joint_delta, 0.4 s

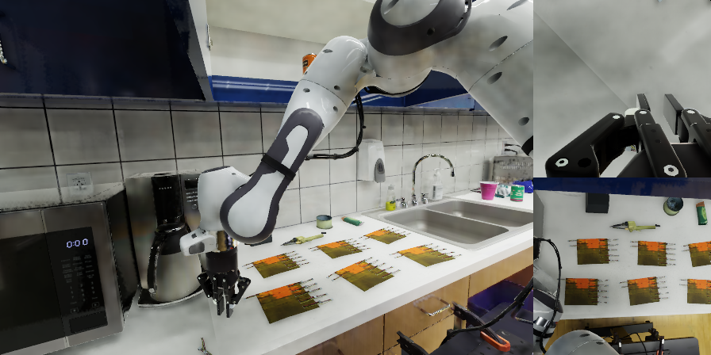R joints 17 35 25 -117 -26 147 -79, 437 406 43, 1 2 -100, -68 -73 -2, 20. Camera -46 487 424, 91 -39 -13, -40 -91 -5

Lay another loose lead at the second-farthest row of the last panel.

R493504550497465474343500
